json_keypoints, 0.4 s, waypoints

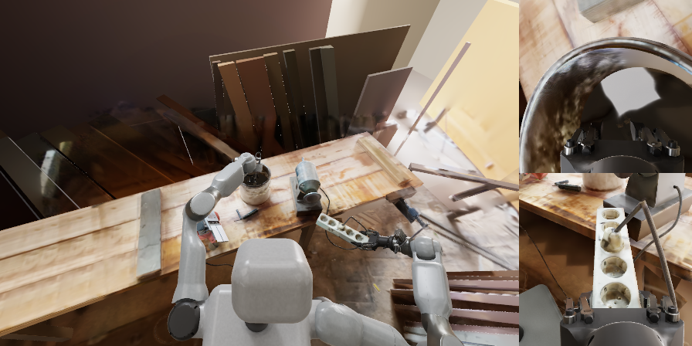R 372 -491 84, 42 61 -67, 82 -57 0, 62. L 741 14 99, 34 -19 -92, -92 13 -37, 41. Camera -85 -23 1144, 65 2 -76, 0 -100 -2
{"right": {"points": [321.0, -564.6, 164.9, 337.9, -468.1, 84.4, 405.3, -514.7, 84.4]}, "left": {"points": [699.4, 37.6, 209.4, 712.8, 18.5, 87.9, 768.7, 10.3, 110.5]}}

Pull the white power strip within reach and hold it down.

{"right": {"points": [330.0, -449.1, 169.1, 341.1, -358.1, 88.9, 380.3, -372.1, 89.3]}, "left": {"points": [676.9, 49.4, 322.9, 698.4, 25.2, 203.3, 753.3, 18.8, 230.3]}}
